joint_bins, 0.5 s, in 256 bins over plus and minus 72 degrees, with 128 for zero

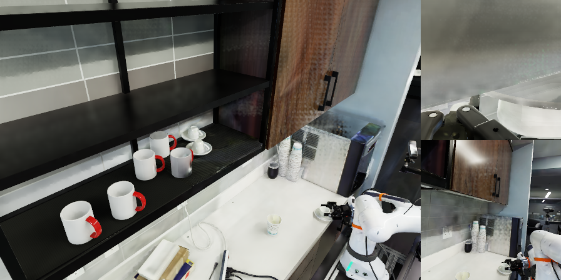R joints 31 -85 -128 -128 -2 124 -128, 286 -282 43, 80 59 -9, -59 81 0, 78. Camera -101 1219 1307, 59 -65 -48, -73 -68 0

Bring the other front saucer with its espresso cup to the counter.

126 143 143 112 137 130 147 222
